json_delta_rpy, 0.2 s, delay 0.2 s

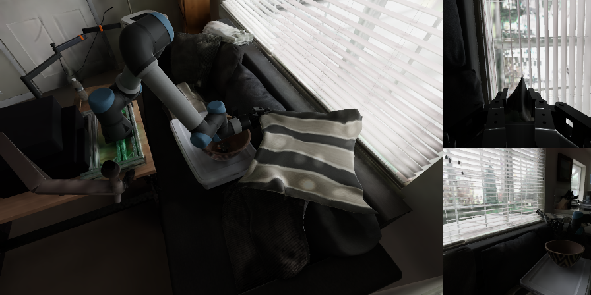R 715 -301 475, 99 2 11, -11 -5 99, 26. Camera 202 -972 1180, 24 60 -76, 92 -38 -1

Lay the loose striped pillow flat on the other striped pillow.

{"arm": {"position": {"x": -38.3, "y": 16.9, "z": 29.1}, "rotation": {"roll": -4.9, "pitch": 0.5, "yaw": 1.2}, "grip": 0.00}}
